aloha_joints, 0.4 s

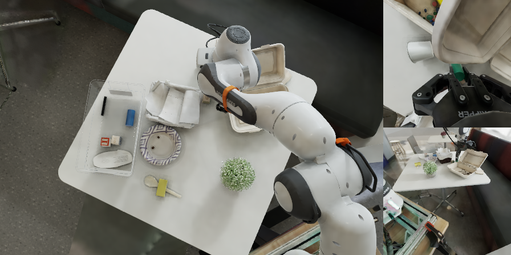R joints -17 53 12 -78 1 126 -111, 719 -54 46, -3 21 -98, -98 -18 -1, 28. Camera 419 194 1244, 16 -9 -98, -48 -88 0
[-0.293, 0.924, 0.217, -1.355, 0.025, 2.208, -1.936, 0.32]

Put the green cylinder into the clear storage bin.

[-0.297, 0.904, 0.219, -1.347, 0.030, 2.173, -1.929, 0.00]
